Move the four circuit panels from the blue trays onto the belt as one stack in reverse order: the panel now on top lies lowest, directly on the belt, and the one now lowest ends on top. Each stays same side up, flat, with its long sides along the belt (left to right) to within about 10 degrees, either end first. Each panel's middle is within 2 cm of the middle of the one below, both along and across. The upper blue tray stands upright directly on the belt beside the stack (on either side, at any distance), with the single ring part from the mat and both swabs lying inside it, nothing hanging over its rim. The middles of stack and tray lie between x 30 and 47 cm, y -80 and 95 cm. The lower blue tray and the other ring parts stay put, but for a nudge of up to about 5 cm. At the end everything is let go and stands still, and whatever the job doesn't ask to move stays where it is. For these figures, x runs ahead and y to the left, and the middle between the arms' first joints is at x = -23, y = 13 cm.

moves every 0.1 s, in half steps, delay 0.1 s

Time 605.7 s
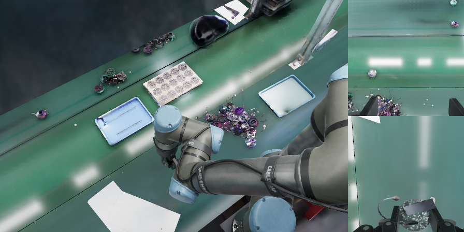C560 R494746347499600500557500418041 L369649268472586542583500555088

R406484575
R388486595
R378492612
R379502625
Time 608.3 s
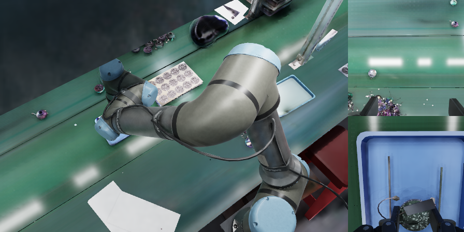C560 R450753395499600500557500418041 L369649268472586542583500555088

R502502499500500500514
R502502499499500498514
R502502499499500498509
hold
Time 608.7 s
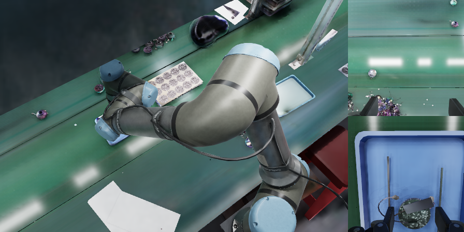C560 R451754395500600499557500418055 L369649268472586542583500555088

hold
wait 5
R500488500
R500476500
R498464501
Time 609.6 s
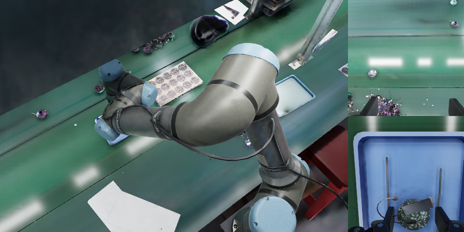C560 R451753394501600499557499418055 L369649268472586542583500555088

R496462502501500502532
R496464502501500502532
R496466502501500502531
R498466501501500502519
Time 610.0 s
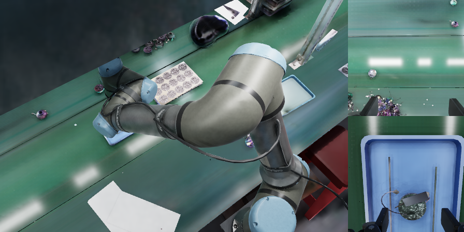C560 R451748394500600499557499418075 L369649268472586542583500555088

R498476501501500502506
R498486501
R496496502
R496496502
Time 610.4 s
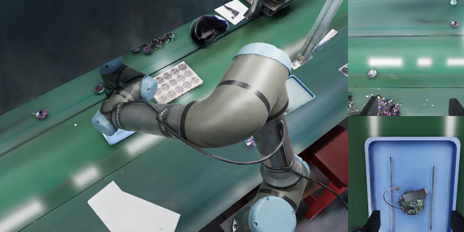C560 R451745394500600499557500418087 L369649268472586542583500555088

hold
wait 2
R490466496
R470392486
R458324472
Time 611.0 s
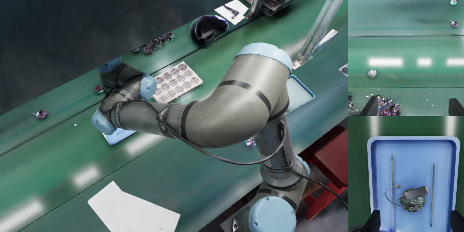C560 R450740394500600499557500418087 L369649268472586542583500555088

R466334471
R484412483
R497478497
R500502500
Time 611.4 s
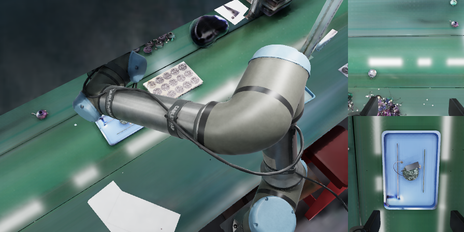C560 R444716390499600499557500418087 L369649268472586542583500555088

hold
hold
hold
hold
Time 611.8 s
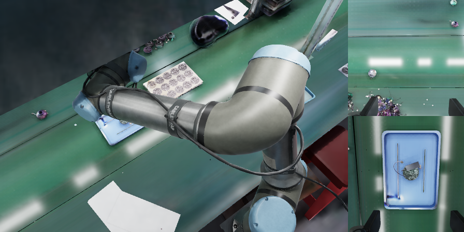C560 R444716390499600500557500418087 L369649268472586542583500555088

hold
hold
hold
hold
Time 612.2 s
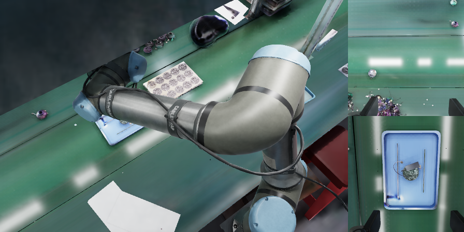C560 R444716390499600500557500418087 L369649268472586542583500555088

hold
hold
hold
hold
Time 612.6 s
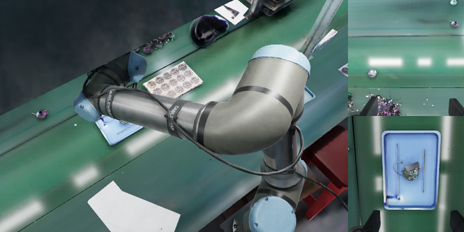C560 R444717390499600500557500418087 L369649268472586542583500555088

done
